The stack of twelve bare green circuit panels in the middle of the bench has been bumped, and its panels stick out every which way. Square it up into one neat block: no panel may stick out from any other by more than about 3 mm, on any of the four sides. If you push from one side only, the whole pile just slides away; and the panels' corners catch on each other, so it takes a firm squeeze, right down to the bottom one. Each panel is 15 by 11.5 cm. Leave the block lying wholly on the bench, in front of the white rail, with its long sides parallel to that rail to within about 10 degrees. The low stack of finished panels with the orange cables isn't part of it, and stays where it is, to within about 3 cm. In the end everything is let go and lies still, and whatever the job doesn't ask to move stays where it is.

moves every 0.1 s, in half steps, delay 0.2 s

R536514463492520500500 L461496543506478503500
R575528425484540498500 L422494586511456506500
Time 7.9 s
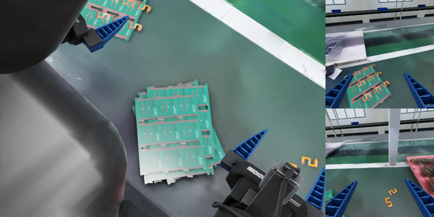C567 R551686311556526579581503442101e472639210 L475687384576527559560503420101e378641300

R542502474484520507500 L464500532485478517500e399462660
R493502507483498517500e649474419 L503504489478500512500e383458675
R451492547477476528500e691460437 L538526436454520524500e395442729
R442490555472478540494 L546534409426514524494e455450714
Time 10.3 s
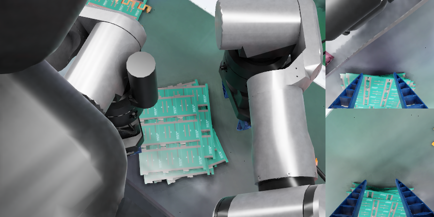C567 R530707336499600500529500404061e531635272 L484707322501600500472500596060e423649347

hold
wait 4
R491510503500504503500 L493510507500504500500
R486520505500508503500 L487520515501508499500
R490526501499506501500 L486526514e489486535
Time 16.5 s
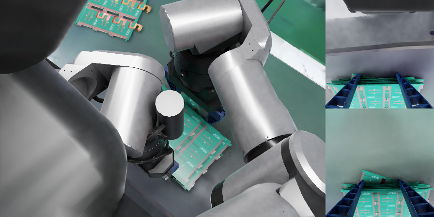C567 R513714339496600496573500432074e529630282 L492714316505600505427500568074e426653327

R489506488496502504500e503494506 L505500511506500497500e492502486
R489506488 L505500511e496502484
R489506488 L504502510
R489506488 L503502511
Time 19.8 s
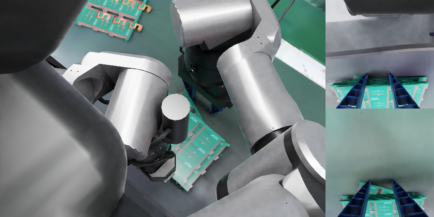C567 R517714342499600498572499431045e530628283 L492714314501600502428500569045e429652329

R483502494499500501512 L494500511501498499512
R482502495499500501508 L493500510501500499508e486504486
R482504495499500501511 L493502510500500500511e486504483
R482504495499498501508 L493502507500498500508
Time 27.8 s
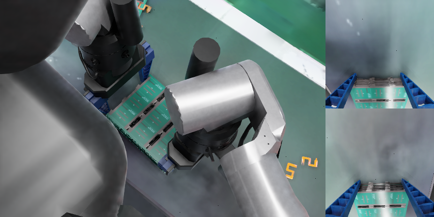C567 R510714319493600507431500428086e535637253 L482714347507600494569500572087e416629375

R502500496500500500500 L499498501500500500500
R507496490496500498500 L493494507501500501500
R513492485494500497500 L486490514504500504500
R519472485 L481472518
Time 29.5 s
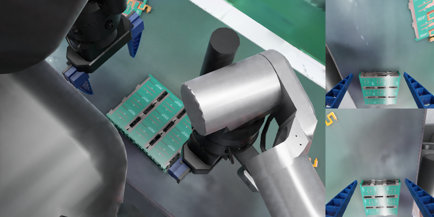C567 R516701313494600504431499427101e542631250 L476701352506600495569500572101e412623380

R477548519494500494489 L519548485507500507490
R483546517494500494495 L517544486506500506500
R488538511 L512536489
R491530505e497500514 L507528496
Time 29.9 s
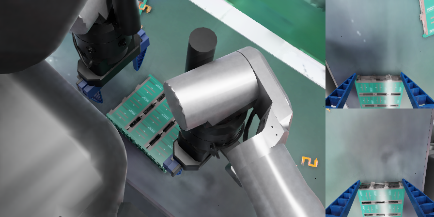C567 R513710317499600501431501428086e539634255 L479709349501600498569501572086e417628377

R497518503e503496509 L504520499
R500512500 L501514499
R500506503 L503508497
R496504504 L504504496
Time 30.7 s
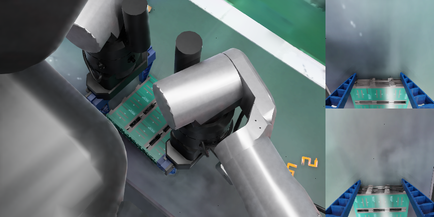C567 R511714318500600501431500428086e537635258 L481714347501600498569501572086e420631374

R494500506506498506500 L507500496496500493500e486506497
R491500505508500509500 L507500493493500493500
R490498507508500509500 L510498490492500491500
R487498510508500509500 L512498489492500491500
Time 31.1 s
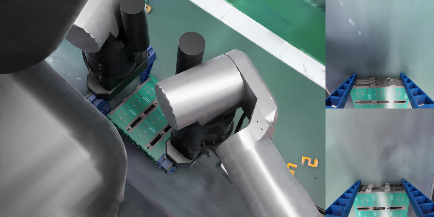C567 R511714319497600504431501428086e537635257 L482714346503600497569500572086e419631374

R486498511507500507500 L510496488493502493500
R486498511507500507500 L512496486493502493500
R486498511506500506500 L512496486494500494500
R484498510504500504500 L510496488496500496500
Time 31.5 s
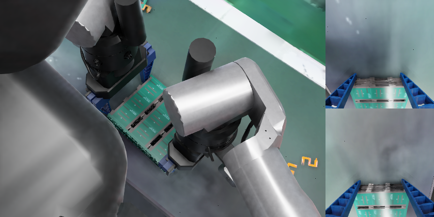C567 R511714319494600506431500428086e538635254 L482714346506600494569500572086e416631374

R486496511 L510496488
R486496511 L510496488
R484498510 L510496488
R484498510 L510496488
R486496511 L510496488
R486496511 L510496488
R496496501500500500500 L500496497500500500500
R509494492497500497500 L493496507503500503500
R510478488494502494500 L493480513506502506500
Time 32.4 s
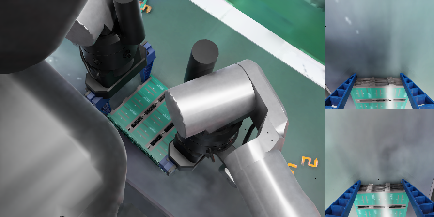C567 R511714319494600506431500428086e538634254 L482714346507600493569500572086e416631374

R509466486493506493500 L492466518507506507500
R486464486497530497500 L516462523504530502500
R471468478500552500500 L535468531503554500500
R444482476500570503500 L556480532503572500500
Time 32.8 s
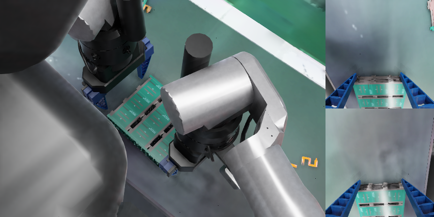C567 R512708316498600503423501436086e537635253 L481709348502600496577501564086e420628376

R427492484501586501500 L570490524501586499500
R419498497500590503500 L575496509501588499500e581486486
R419500508500590503500e427542519 L574498499501588499500e583492477
R430500520500586503500e429534527 L565498485500586500500
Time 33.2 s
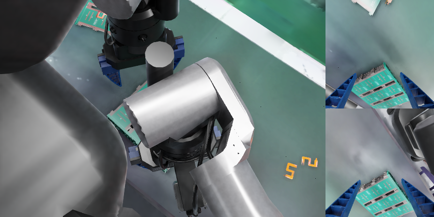C567 R500706313501600504400501492086e528642252 L494706353500600496600500508086e432622377

R439502523501580501500 L561500483501582499500
R451504524500570503500 L549502479500570500500
R458504523500560503500 L537500478501560501500
R476506518499546501500e450512512 L526502484503544500500
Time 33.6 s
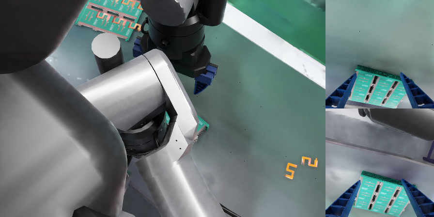C567 R488706317502600504413500550086e514649256 L506706348498600496586500450086e446620372

R480506511499528501500 L520504489501528499500e519504482
R490504501497516500500 L509504497500512500500
R492500497496506501500
hold
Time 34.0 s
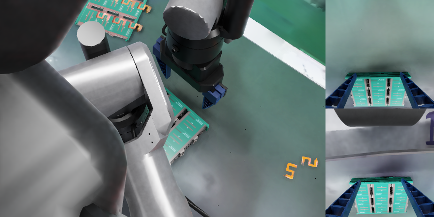C567 R484707320502600504427499568086e505651257 L510707346497600497572500431086e452620368

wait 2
R500514500500500500500 L497514500
R499528499 L496528498
R500532497e468508484 L496532498
R503530497e459508483 L496528498
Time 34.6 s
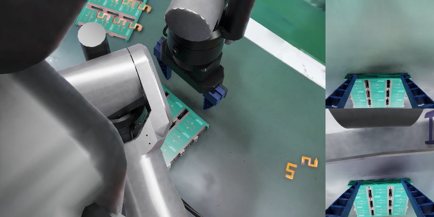C567 R484710321502600505428498569086e502652256 L509710346497600497573500431086e452621367

R496520498 L497520500
R500512500 L497512497
R503504503 L497506497
R504502504e483502500 L496504496
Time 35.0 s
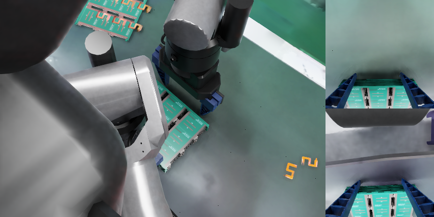C567 R485714320502600504428499569086e498652254 L508714345497600497573500431086e452623366

R506502506e480502500 L494502494
R501502504500502500500 L496502496500502500500
R501502504503500497500 L494502494497502503500
R504502504504500496500 L493500493496500504500
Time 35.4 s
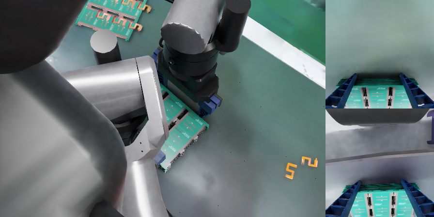C567 R486714321503600504428499569086e496653254 L508714344497600497572500431086e452623366

R504502504506500494500 L493500493494500506500
R506502506507500496500 L492502488494500506500
R508500506509500495500e483502485 L490502487493500507500
R510500507507500493500e479502484 L490502484491500508500
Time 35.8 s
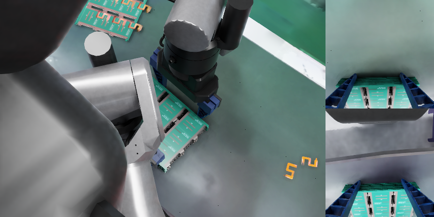C567 R486714322505600507428499569086e495653253 L507714344494600495572500431086e453623365

R510502507504502496500 L492502486494500506500
R510502507 L492502486
R510500507 L492502486
R510500507 L492502486
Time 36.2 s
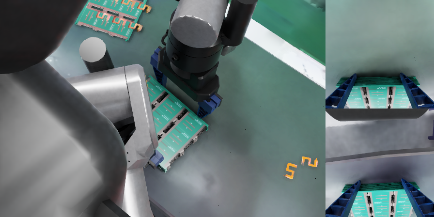C567 R486714322507599509428499569086e493653252 L507714344492599492572500431086e453623365

R510502507 L492502486
R510502507 L492502486
R510500507 L492502486
R510500507 L492502486
R504500502 L497500494499500501500
R499500496500500500500 L501498501500500500500
R494496494497498503500 L506494506501500499500
R492494491 L510492510503500497500
R493474493498496504500 L512474516504496496500
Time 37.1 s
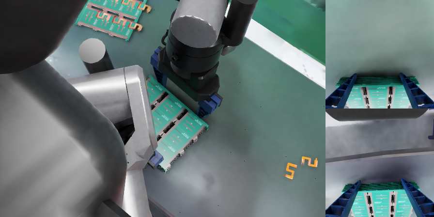C567 R485714321507599508428499569086e492653251 L507714344492599492572500431086e453623365

R495456491498492504500e491500503 L512456522504492496500
R504448490500478503516e488500487 L504448527503480497515
R503470494501484501516 L500468517501484499515
R497492494499500501510e516500493 L500490506500496500509
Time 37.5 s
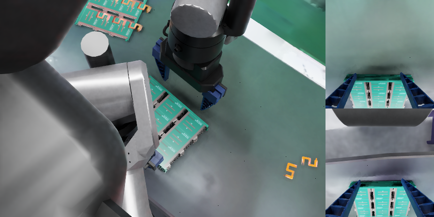C567 R485708319505600507423499564089e491653251 L508708347494600494576501435089e453621367

Re541502500
Re547502500
Re547502500
Re547502500
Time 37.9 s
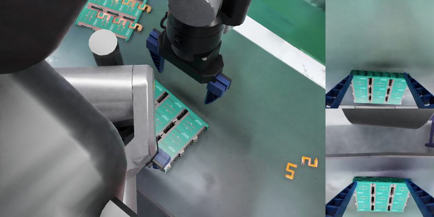C567 R485706318504600508421499561101e487653251 L508706348495600494579501439101e450619370

Re548502501
Re548502501
Re548502501
R515498516501480499500 L497490517500484497500
R530496532502460496500 L491482534500468497500
R555492525502448496500 L475478546499454499500
R562486513500438497500e610492511 L464478546500446500500
R575482492500438497500e637480499 L455480543500444500500
R585478479499436496500 L451482538500446500500
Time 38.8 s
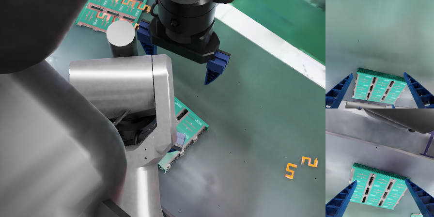C567 R491705322500600509404497527101e498652252 L504701356498600493594500467101e443618375

R582476461496444496500 L450486528500450500500
R578472451497454497500 L451488521500454500500e435514513
R560478459500468497500 L463494510500466500500e450516506
R545486471500480497500e567464472 L474498505499478499500
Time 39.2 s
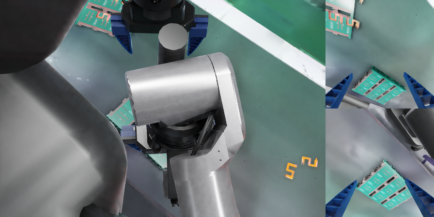C567 R506700315497600507401498484101e519647249 L495697363501600493600500505101e432618380

R519494485500490500500e548472487 L487498501500490500500
R513496496 L494500503
hold
hold
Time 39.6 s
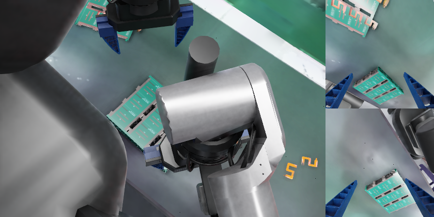C567 R511699311498600506403499475101e528643244 L492697363501600493599500515101e426620381

hold
hold
hold
hold
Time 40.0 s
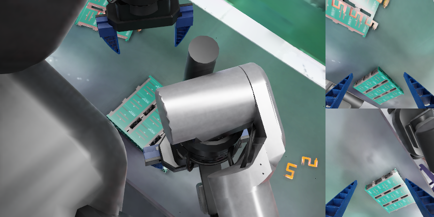C567 R511698311497600507403499475101e528643244 L492697363501600493599500515101e426620381

hold
hold
hold
hold
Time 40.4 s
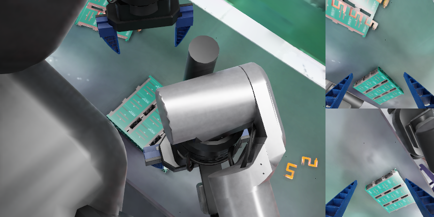C567 R511698311498600507403499475101e528643244 L492697363501600493599500515101e426620381

hold
hold
hold
hold
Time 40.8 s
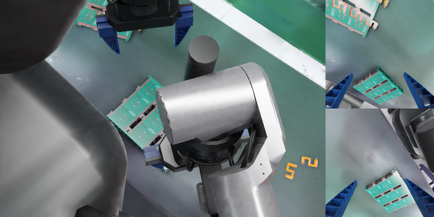C567 R511698311498600507403499475101e528642244 L492697363501600493599500515101e426620381

done
